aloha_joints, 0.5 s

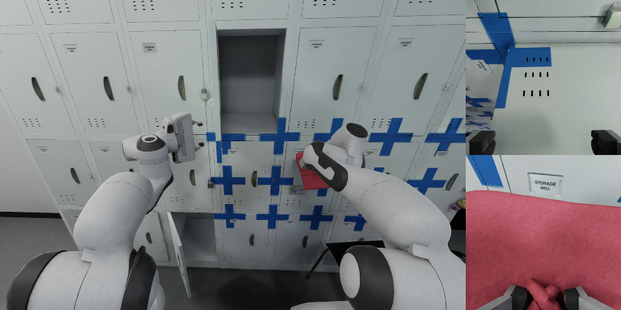R joints 5 -29 -13 -128 7 133 21, 497 -375 557, 56 12 -82, 20 -98 0, 27. L joints 29 -36 -25 -125 -105 117 48, 486 127 712, 57 -82 0, 0 -1 100, 78. Camera -294 -50 1015, 89 5 -45, 5 -100 -1
[0.503, -0.621, -0.441, -2.190, -1.837, 2.036, 0.833, 1.00, 0.080, -0.508, -0.231, -2.242, 0.121, 2.322, 0.373, 0.34]

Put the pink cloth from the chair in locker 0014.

[0.503, -0.621, -0.441, -2.190, -1.837, 2.036, 0.833, 1.00, 0.162, -0.545, -0.203, -2.175, 0.152, 2.328, 0.436, 0.00]
